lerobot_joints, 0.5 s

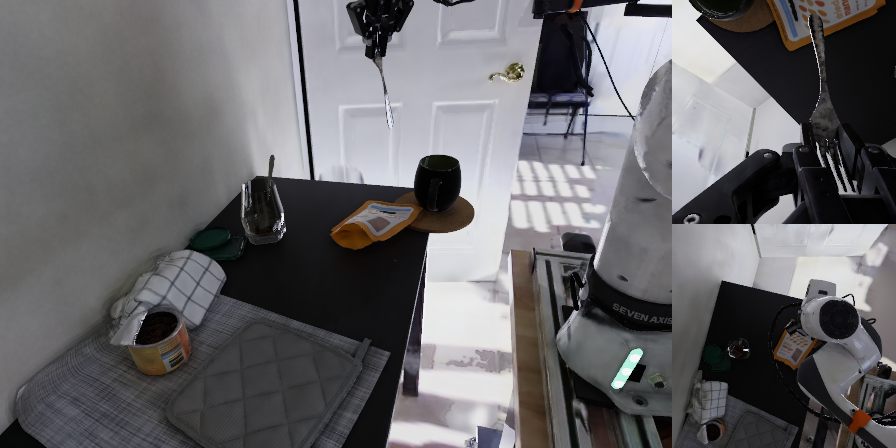R joints -15 -14 -24 -126 -7 126 4, 411 -350 359, 16 -12 -98, 64 77 1, 23. Camera 209 502 521, 29 -80 -53, -95 -30 -6
{"j1.pos": -14.7, "j2.pos": -13.7, "j3.pos": -24.2, "j4.pos": -126.3, "j5.pos": -7.1, "j6.pos": 125.8, "j7.pos": 4.2, "grip.pos": 26}

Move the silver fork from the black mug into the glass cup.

{"j1.pos": -5.5, "j2.pos": -2.5, "j3.pos": -21.1, "j4.pos": -117.2, "j5.pos": 3.5, "j6.pos": 131.8, "j7.pos": -17.2, "grip.pos": 0}
